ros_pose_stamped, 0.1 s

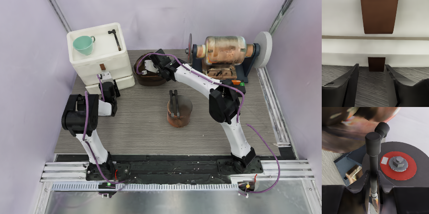R 496 -36 161, 77 -8 -63, 63 -5 78, 11. L 449 325 37, 89 24 -38, 26 -97 -2, 37. Camera -175 30 909, 49 2 -87, -4 -100 -4
right_pose: {position: {x: 0.4958, y: -0.0364, z: 0.1610}, orientation: {x: 0.666, y: 0.609, z: 0.286, w: 0.322}}
right_gripper: {position: 0.0110}
left_pose: {position: {x: 0.4490, y: 0.3250, z: 0.0366}, orientation: {x: -0.824, y: -0.102, z: -0.552, w: 0.080}}
left_gripper: {position: 0.0374}

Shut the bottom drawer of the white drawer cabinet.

right_pose: {position: {x: 0.4958, y: -0.0364, z: 0.1611}, orientation: {x: 0.667, y: 0.608, z: 0.287, w: 0.322}}
right_gripper: {position: 0.0000}
left_pose: {position: {x: 0.4622, y: 0.3227, z: 0.0475}, orientation: {x: -0.810, y: -0.093, z: -0.575, w: 0.068}}
left_gripper: {position: 0.0382}
